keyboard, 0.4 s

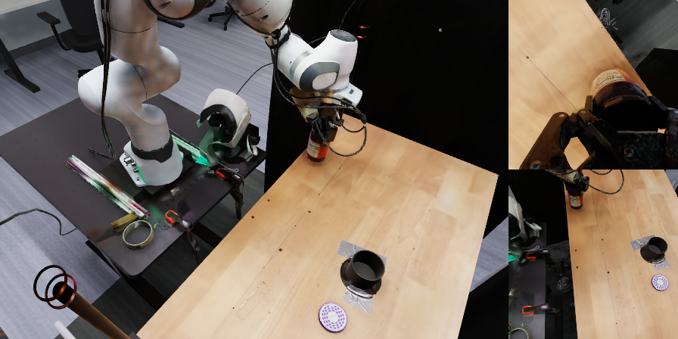R 215 658 751, -1 100 3, -25 -4 97, 72. Camera 762, 0 74 68, 100 0 0

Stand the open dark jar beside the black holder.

> x40
